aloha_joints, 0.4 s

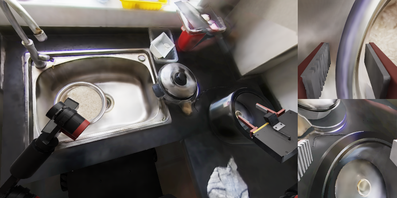R joints 157 -3 -74 -136 112 116 20, 257 -477 217, 77 -2 -64, 31 -86 40, 70. L joints -117 -107 138 -88 2 119 -99, 432 179 -93, 14 16 -98, 77 -64 0, 30. Camera 250 21 613, 28 -32 -91, -25 -93 25
[-2.046, -1.859, 2.414, -1.530, 0.040, 2.084, -1.721, 0.43, 2.735, -0.057, -1.283, -2.372, 1.957, 2.022, 0.354, 1.00]

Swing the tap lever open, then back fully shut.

[-2.155, -1.897, 2.456, -1.499, 0.045, 2.160, -1.695, 0.42, 2.735, -0.057, -1.283, -2.372, 1.957, 2.022, 0.354, 1.00]
